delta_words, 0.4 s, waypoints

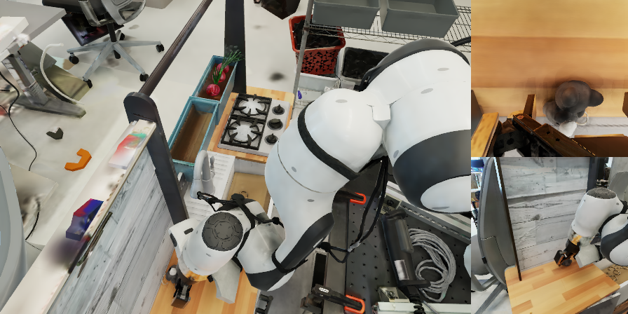R -138 812 264, -34 94 7, -19 0 -98, 88. Camera 945, 0 77 64, 100 0 0

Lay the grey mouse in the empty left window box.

R left 4 down 9 away 3 tipaway 0 close 40
